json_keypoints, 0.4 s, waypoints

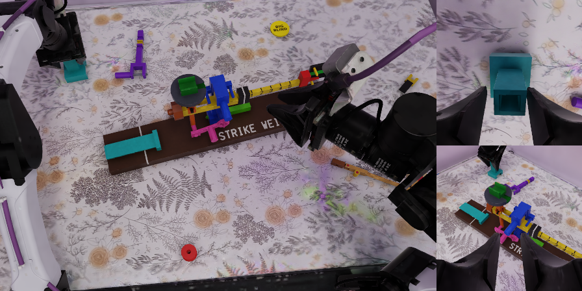R 258 -92 294, 69 72 -7, 73 -69 0, 25. L 549 329 54, 48 9 -87, 18 -98 -1, 44. Camera -47 19 813, 42 -2 -91, -7 -100 -1
{"right": {"points": [175.8, -178.7, 302.4, 241.6, -76.2, 293.6, 274.6, -107.5, 293.6]}, "left": {"points": [491.5, 317.9, 159.1, 554.5, 297.4, 54.1, 543.2, 360.7, 54.6]}}

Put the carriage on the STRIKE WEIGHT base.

{"right": {"points": [175.7, -178.6, 302.5, 241.5, -76.0, 293.6, 274.8, -107.6, 293.6]}, "left": {"points": [498.1, 317.3, 146.5, 560.3, 294.2, 41.3, 549.8, 358.9, 41.3]}}
